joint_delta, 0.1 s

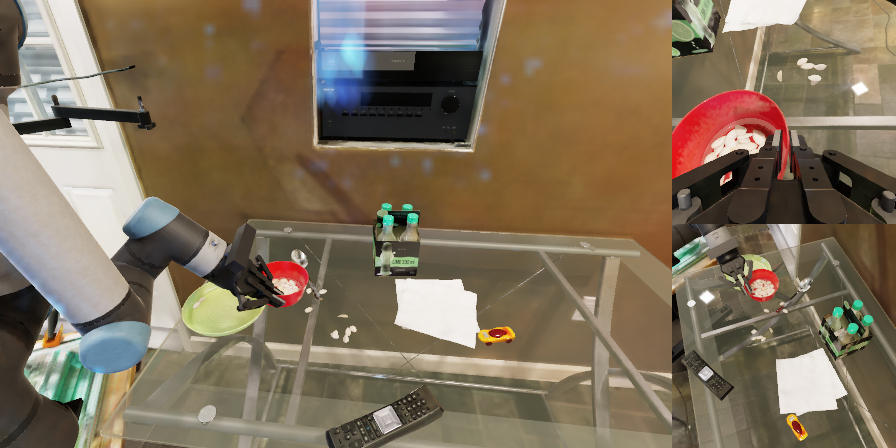R joints -180 -74 154 -210 -96 27, 421 111 79, 65 -11 -75, -40 -89 -22, 7. Camera 342 -405 549, 33 80 -50, 92 -39 -1

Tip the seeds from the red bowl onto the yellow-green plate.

R510437514582501513493
